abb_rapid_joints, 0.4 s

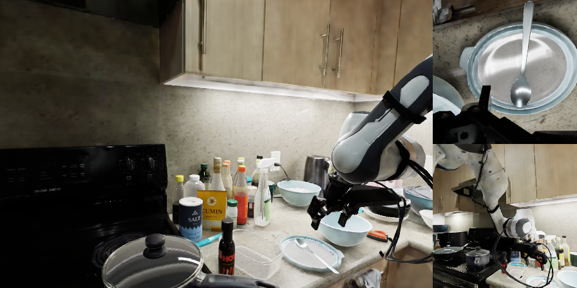R joints -11 9 -1 -134 1 160 2, 577 -118 131, 27 -6 -96, 23 97 0, 88. Camera 169 468 436, 88 -46 -11, -46 -89 2
MoveAbsJ [-11.0,9.4,-0.5,-133.7,0.8,160.1,2.2], vmax, fine, tool0;
g_MoveTo 88.4;

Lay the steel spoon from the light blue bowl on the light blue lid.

MoveAbsJ [-11.1,9.9,-0.5,-133.4,1.1,160.3,1.9], vmax, fine, tool0;
g_MoveTo 88.2;
